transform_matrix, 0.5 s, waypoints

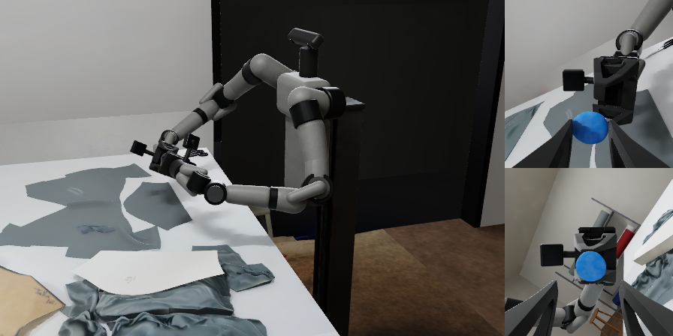R 497 -60 197, 16 93 32, 48 21 -85, 53. L 500 -5 211, 9 -100 0, -86 -8 -50, 31. Base. Camera 896 1673 806, -35 -87 -34, -93 37 0
right matrix: 0.861 0.483 0.160 0.497 -0.292 0.211 0.933 -0.060 0.417 -0.850 0.323 0.197; gripper: 0.053
left matrix: -0.503 -0.860 0.088 0.500 -0.041 -0.077 -0.996 -0.005 0.863 -0.504 0.004 0.211; gripper: 0.031
base: 0.000 0.000 0.000

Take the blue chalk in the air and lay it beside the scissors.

right matrix: 0.861 0.480 0.168 0.500 -0.296 0.203 0.933 -0.049 0.414 -0.853 0.317 0.196
left matrix: -0.503 -0.860 0.087 0.500 -0.042 -0.076 -0.996 -0.005 0.863 -0.505 0.002 0.211; gripper: 0.027
